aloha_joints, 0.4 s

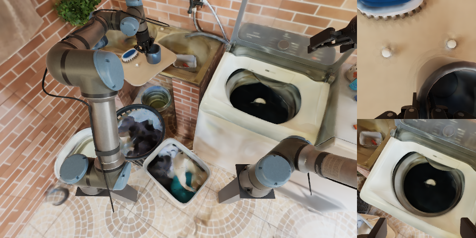R joints -53 -47 -86 -114 75 33, 260 -447 1323, 47 0 -88, 1 -100 0, 88. L joints -95 -125 -69 -76 88 -47, 709 180 915, 2 -3 -100, 66 -75 4, 12. Camera -181 -37 1699, 49 2 -87, 2 -100 -2
[-1.667, -2.183, -1.198, -1.335, 1.533, -0.817, 0.14, -0.922, -0.826, -1.509, -1.993, 1.311, 0.583, 1.00]

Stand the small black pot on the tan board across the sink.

[-1.724, -2.142, -1.352, -1.090, 1.690, -0.872, 0.00, -0.922, -0.826, -1.509, -1.993, 1.311, 0.583, 1.00]
